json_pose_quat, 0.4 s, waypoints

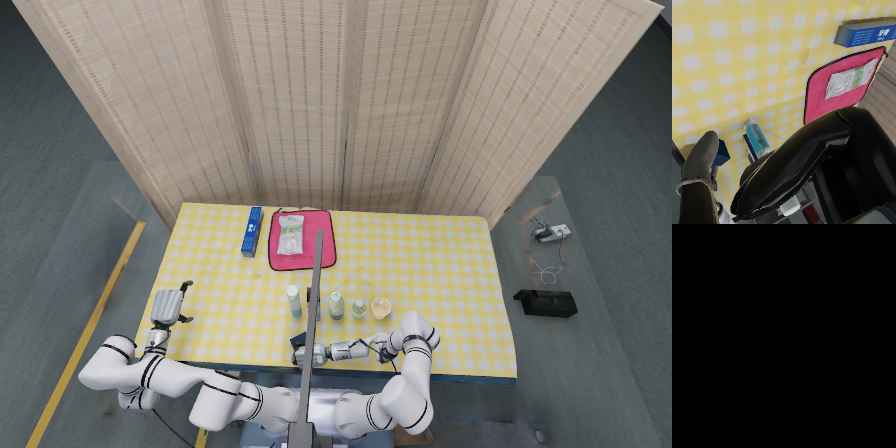R 224 68 45, 42 27 -87, -54 84 0, 54, tips -16 92 127, -25 137 137, -30 87 92, -42 91 72, -59 88 68. L 297 436 273, 46 -44 -77, 88 10 47, 100, tips 11 66 139, 22 155 138, 32 82 94, 39 80 74, 53 87 60. Camera -103 -29 1418, 54 1 -84, 6 -100 3
{"right": {"position": [0.224, 0.068, 0.045], "rotation": [0.246, -0.269, 0.928, 0.074], "gripper": 0.054, "thumb": [-0.016, 0.092, 0.127], "index": [-0.025, 0.137, 0.137], "middle": [-0.030, 0.087, 0.092], "ring": [-0.042, 0.091, 0.072], "little": [-0.059, 0.088, 0.068]}, "left": {"position": [0.297, 0.436, 0.273], "rotation": [0.342, 0.669, 0.659, 0.010], "gripper": 0.100, "thumb": [0.011, 0.066, 0.139], "index": [0.022, 0.155, 0.138], "middle": [0.032, 0.082, 0.094], "ring": [0.039, 0.080, 0.074], "little": [0.053, 0.087, 0.060]}}

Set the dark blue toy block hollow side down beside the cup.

{"right": {"position": [0.194, -0.001, 0.141], "rotation": [0.120, -0.088, 0.989, 0.013], "gripper": 0.029}, "left": {"rotation": [0.342, 0.669, 0.659, 0.009], "gripper": 0.103, "middle": [0.032, 0.081, 0.094]}}
